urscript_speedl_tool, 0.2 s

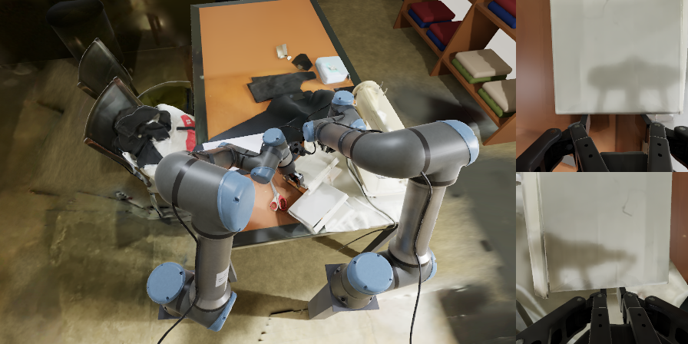R 295 1031 775, -6 99 -9, -72 1 70, 15. L 139 1033 615, 32 95 -3, 70 -26 -66, 59. Camera 1074, -1 84 54, 100 2 0

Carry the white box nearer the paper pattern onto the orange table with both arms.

speedl(in_tool([0.007, 0.006, -0.032, 0.00, 0.00, 0.00]), a=5) # right
rq_move(209) # right
speedl(in_tool([0.010, 0.001, -0.031, 0.00, 0.00, 0.00]), a=5) # left
rq_move(86) # left
